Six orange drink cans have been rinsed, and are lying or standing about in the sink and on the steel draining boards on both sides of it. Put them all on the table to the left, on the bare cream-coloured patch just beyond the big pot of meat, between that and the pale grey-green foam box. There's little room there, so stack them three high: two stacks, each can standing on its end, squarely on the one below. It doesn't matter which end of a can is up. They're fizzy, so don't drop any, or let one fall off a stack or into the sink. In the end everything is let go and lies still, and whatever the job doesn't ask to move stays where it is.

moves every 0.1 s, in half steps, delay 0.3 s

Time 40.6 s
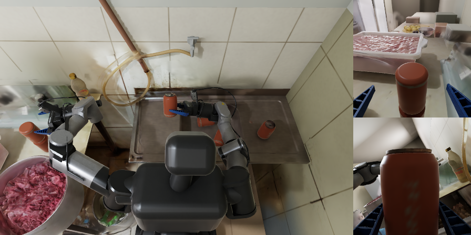C556 R491721414404474494482549585073e572729355 L330714382403517482482499598101e393678333

R498500496
R498500496
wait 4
L517504517500506494500e504498504
L565518566499520478500e513494517
L637528626496540460500e526488537
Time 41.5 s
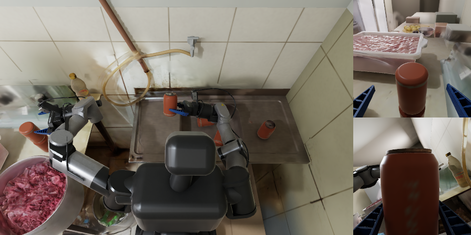C556 R491721414404473495482549585073e571729355 L330714382403517482482499598101e394678335

L719522674493564448500e543480552
L791498684489584443500e555470559
L692486610496556468500e536480536
L720466588496564472500e542474534
L808446575484594469500e560460539
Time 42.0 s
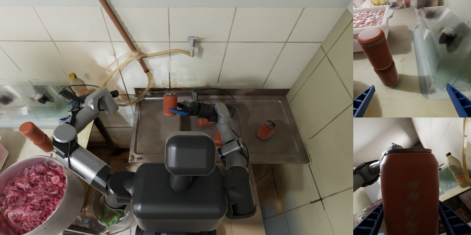C556 R491721414404472495482549585073e571729355 L372719412416551518525507597101e400674341

L741446559495572478500e548470533
L722438512495568488500e547468523
L770432474488590491500e559458523
L705440481498566492500e545468516
L650450462500552498500e536474510
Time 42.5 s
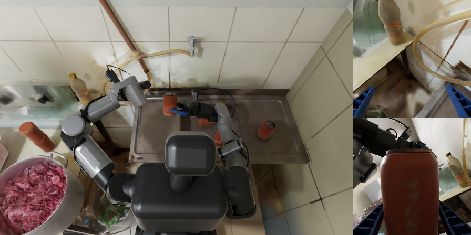C556 R491721414404472495482549585073e571729355 L427709426450569553576505565101e412667350

L653458444496558504500e540474508
L633458451500550502500e536476506
L549484479500518502500e514490503
L512498497
L504502500
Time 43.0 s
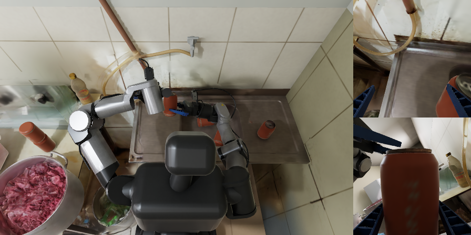C556 R491721414404472495482549585073e571729355 L474695416487571569599504514101e421660353

hold
hold
L539512490490512497500e514502509
L610530470470536490500e543506524
L630530461469542488500e551508527
L571514478484520493500e529504516
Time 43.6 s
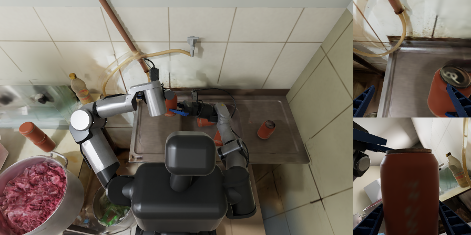C556 R491721414404472495482549585073e571729355 L477696414490573567599505510101e424659354

L518502495
L502498500
hold
hold
L503534526e499518510
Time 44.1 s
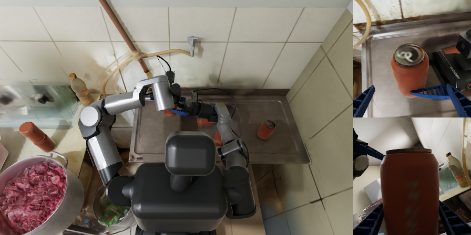C556 R491721414404472495482549585073e571729355 L494700410505582557600500491101e430661357

L504602570e503554526
L500628578e502566528
L494582538e501538516
L498520508
hold
hold
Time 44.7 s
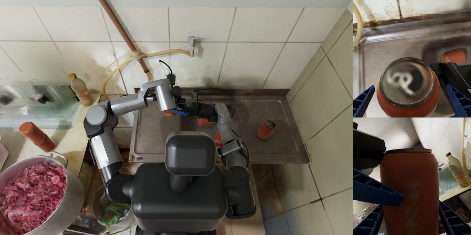C556 R491721414404472495482549585073e571729355 L494717421505582557600500491101e430668361

hold
L500500502500500498460
L500500502500500498460
L498500500500500500463
L502500500500500500480
L502500500500500500480
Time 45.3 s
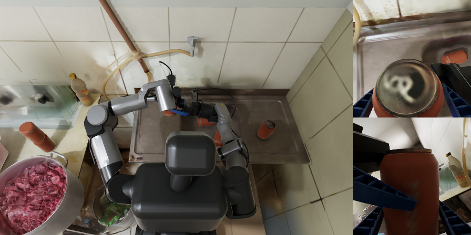C556 R491721414404472495482549585073e571729355 L494717421505582557600500491079e430669361

L500502500500500500480
L500502500
L502500500
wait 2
R500500500500500500530
R500500500500500500530
R500502500500500500523
R500502500500500500505
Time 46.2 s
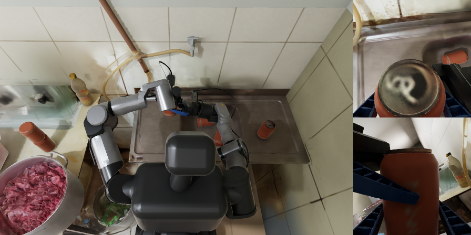C556 R491720414404472495481549585078e571729355 L494717421505582557600500491071e430669361

hold
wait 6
L470474508
L443448517
L427432522
L431434520
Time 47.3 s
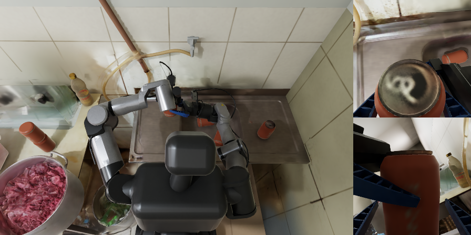C556 R491720414404472495481549585100e571729355 L493716421505582556600500490071e429668360

L459462512
L488488503
L502502496
L502502498
hold
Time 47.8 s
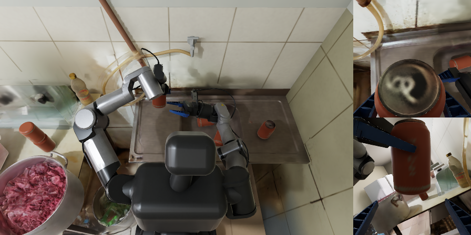C556 R491720414404472495481549585100e571729355 L480704426505582557600500492071e422665356

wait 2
L465500516502486500490e494498496
L359494559508448502490e473494483
L207482590518398505490e448490465
L277486558512426505490e459494472
L214478521516410507490e454494463
L091460470529370512490e437494447
L166468456519400513490e446498453
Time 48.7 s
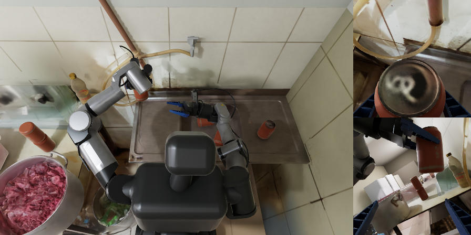C556 R491720414404472495481549585100e571729355 L440702437474577558592501539071e415664351

L203466392519408515490e452500453
L169452332529388524490e451500443
L236464348517414519490e459500452
L337474365511442515490e472502464
L387474400513456513490e481502475
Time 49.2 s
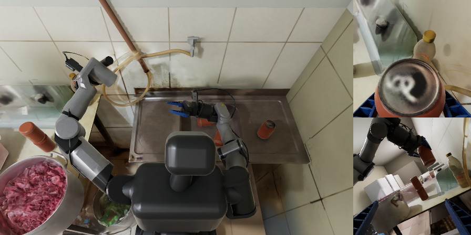C556 R491720414404472495481549585100e571729355 L354692418422559522520489597071e405663341

L414484415506468508490e485502479
L485498483500494502490
hold
hold
hold
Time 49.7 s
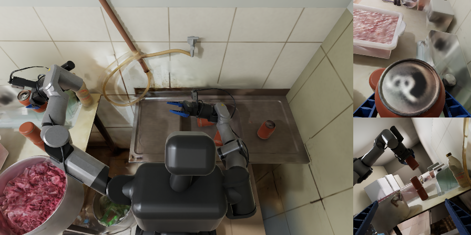C556 R491720414404472495481549585100e571729355 L330688397415552500490484598071e398664334

L473516479492492504490e502506506
L424544428478474507490e501522518
L388556380467460512490e501536526
L406538387471466514490e499532518
L457514444486484507490e500516508
L491504489
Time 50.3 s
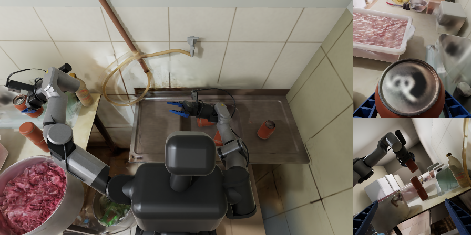C556 R491720414404472495481549585100e571729355 L317695385414547481476495597071e399666336

L500502502
hold
hold
hold
hold
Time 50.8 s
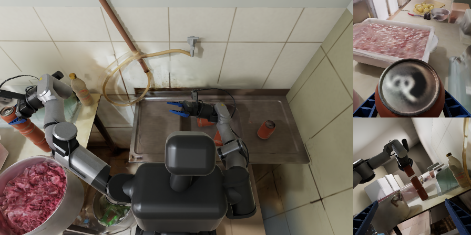C556 R491720414404472495481549585100e571729355 L312696378414543472469500595071e399669338

hold
L500504500
L500508500
L500510500
L500512502
L500512500
L500510498
L498510498
L498510498
L498510498
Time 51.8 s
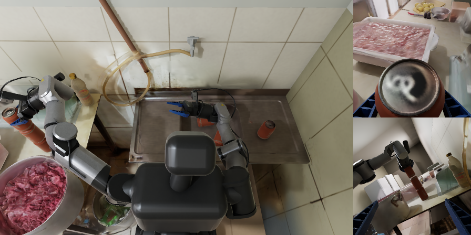C556 R491720414404472495481549585100e571729355 L312699378414543472470500595071e398670338

L500508498e492510494
L498506498
L500508498
L500500500
hold
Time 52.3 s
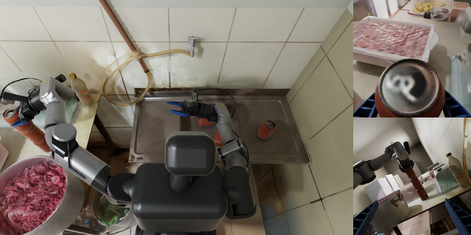C556 R491720414404472495481549585100e571729355 L312700378414543472469500595071e398671338

hold
hold
hold
L500502502500500500531
L500500502500500502531
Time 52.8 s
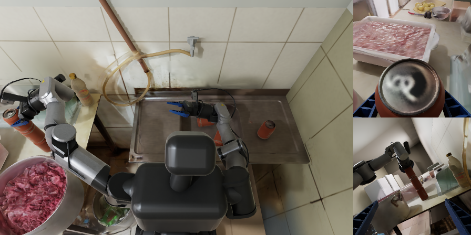C556 R491720414404472495481549585100e571729355 L312700378414543472469500595071e397671338

L500500500500500500524
L500502498500500500505
hold
hold
hold
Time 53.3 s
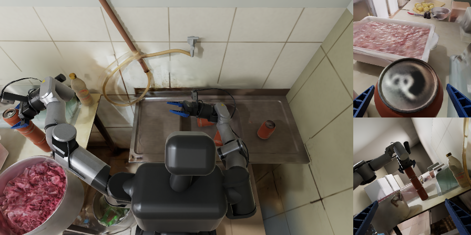C556 R491720414404472495481549585100e571729355 L312700379414543472469500595101e398671338

L526472505
L551444515
L563428527
L564428531
L565428529
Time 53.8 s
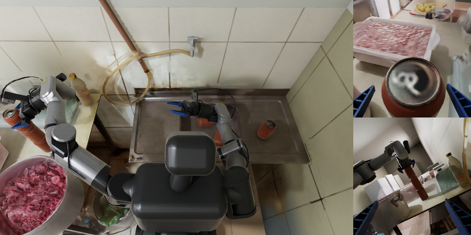C556 R491720414404472495481549585100e571729355 L316695378414542471468500595101e399669338

L565428527
L539456518
L515484511
hold
hold
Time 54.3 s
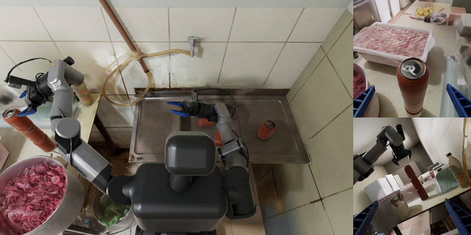C556 R491720414404472495481549585100e571729355 L331680384414543472469500595101e404664342

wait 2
R498506500502500496500e502496502
R492524496505498484500e506494504
R490552491510496468500e514488505
R492576492516496457500e520484507
R500600492523496445500e526480507
R518620497527496435500e532476508
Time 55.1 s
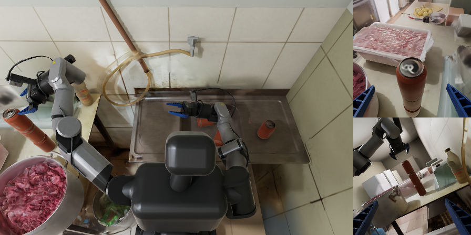C556 R489726413402483492485547587100e573728356 L331679384414543472469500595101e405663342

R542632504530496427500e536472508
R569638516534496424500e536468506
R595634527538494422500e538466506
R620624538540494420500e540464504
R640604550542494422500e540462502
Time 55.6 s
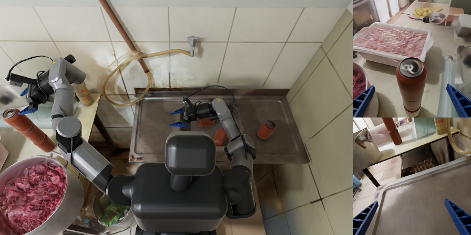C556 R497758414410543493505526596100e580722357 L331679384414543472469500595101e405663342

R651580554542492426500e540464498
R653556556540490432500e538466496
R643534554537488438500e536468494
R630518549535488446500e534470494
R612504542529490453500e530474492
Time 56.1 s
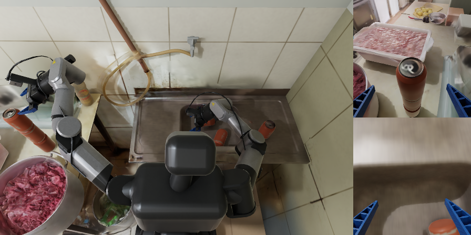C556 R532783427457589515503485599100e589714357 L331679384414543472469500595101e405663342

R590498533522490463500e522478493
R563494523517492475500e518484495
R539496512511494485500e512490495
R516498505502498494500e504496498
hold
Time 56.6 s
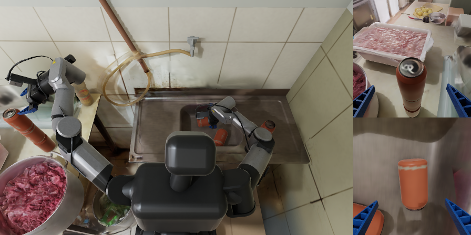C556 R557784437489593534485464592100e595708356 L331679384414543472469500595101e405663342

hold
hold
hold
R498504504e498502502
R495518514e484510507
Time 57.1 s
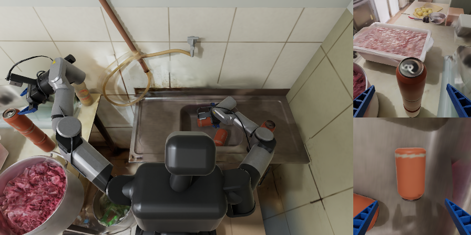C556 R560784438493593537482463591100e596707356 L331679384414543472469500595101e405663342

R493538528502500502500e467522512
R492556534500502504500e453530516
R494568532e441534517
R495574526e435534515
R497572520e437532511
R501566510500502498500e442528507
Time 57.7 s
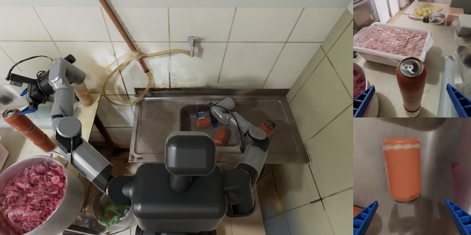C556 R559794445491593537482462591100e588712358 L331679384414543472469500595101e405663342

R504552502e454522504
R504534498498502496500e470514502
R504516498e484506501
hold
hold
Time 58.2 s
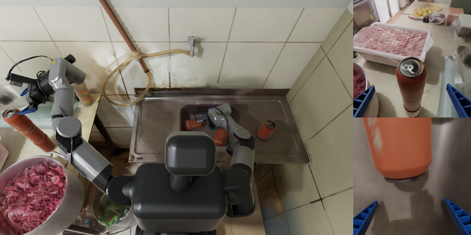C556 R559808447493593537483463591100e576718360 L331679384414543472469500595101e405663342

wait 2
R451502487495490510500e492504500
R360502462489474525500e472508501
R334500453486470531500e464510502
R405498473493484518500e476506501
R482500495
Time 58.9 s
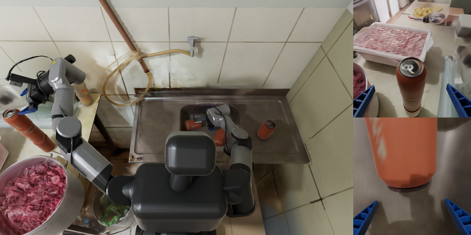C556 R547808444483593532478465591100e572719361 L331679384414543472469500595101e405663342

hold
hold
hold
hold
hold
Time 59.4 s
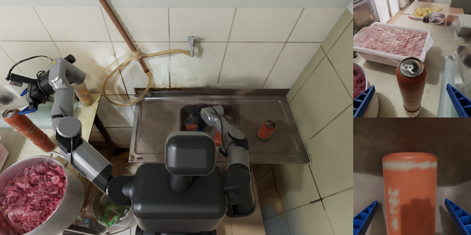C556 R535808441474592528474466590100e569720361 L331679384414543472469500595101e405663342

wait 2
R500500500500500500460
R500500500500500500460
R500500500500500500463
R500500500500500500482
R500500500500500500484
R500500500500500500484
R500500500500500500484
